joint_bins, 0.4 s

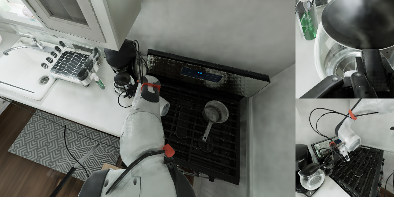R joints -5 14 19 -128 103 142 42, 597 256 171, 44 77 -47, 87 -50 0, 21. Camera 248 16 902, 38 12 -92, 29 -96 -1

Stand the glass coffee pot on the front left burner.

123 121 124 119 124 121 127 0
